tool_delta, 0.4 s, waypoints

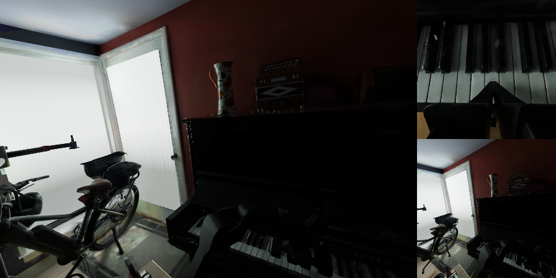R 275 607 527, 23 88 42, 86 2 -51, 0. Camera 630, -2 20 98, 99 10 0

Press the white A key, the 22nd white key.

R491500516499499500500
